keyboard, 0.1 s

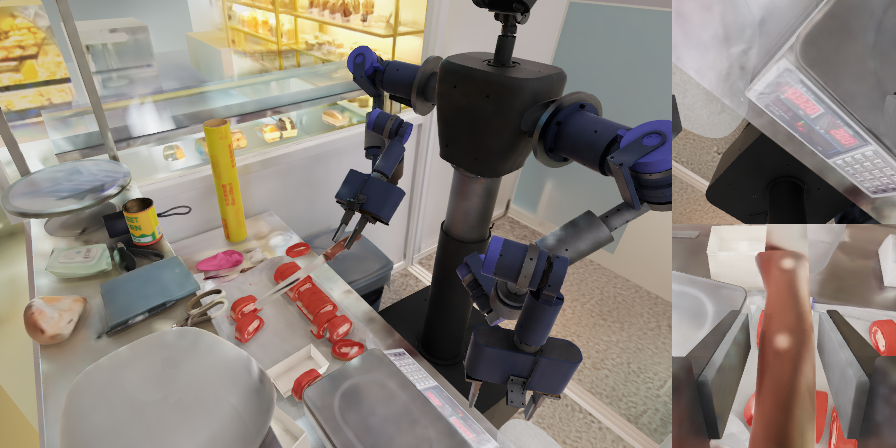R 17 581 780, -50 64 -58, -76 -1 65, 30. L 296 683 419, -2 100 -1, -97 -2 23, 90. Camera 948, 0 56 83, 100 0 0

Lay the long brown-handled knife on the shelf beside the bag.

R> a15 f1 s14 e1 x30
